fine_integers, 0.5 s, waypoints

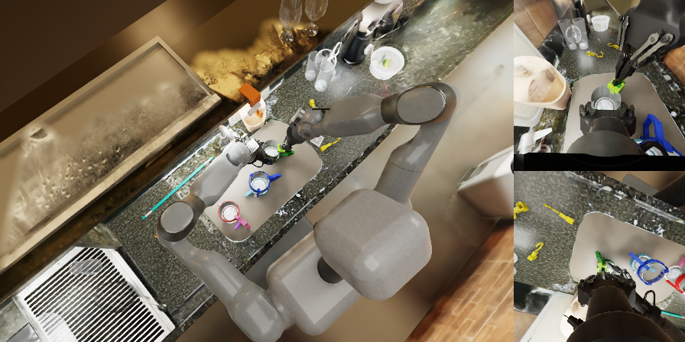R 424 -234 121, 24 9 -97, -42 91 -2, 9. L 457 -204 46, -1 -63 -77, -100 2 -1, 76. Camera 132 133 1272, 23 -18 -96, -62 -79 0
42436,-23400,12091,-6277,28167,579,913,45664,-20390,4568,18016,-18478,6503,7566

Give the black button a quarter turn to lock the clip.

42506,-23459,12103,-11221,26744,1305,0,45690,-20390,4535,17850,-18525,6622,7104
